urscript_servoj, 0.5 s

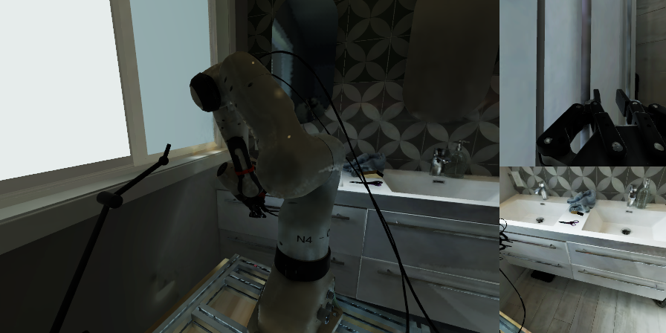R joints 82 43 -36 -125 -63 161 23, 447 332 -145, 61 -28 -75, -79 -15 -59, 25. Camera -429 -132 324, 83 52 -23, 53 -85 -1
servoj([1.4316, 0.7553, -0.6287, -2.1830, -1.0976, 2.8121, 0.3997])
rq_move(178)

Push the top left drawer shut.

servoj([1.3750, 0.7715, -0.6101, -2.1308, -1.0892, 2.8262, 0.3608])
rq_move(176)
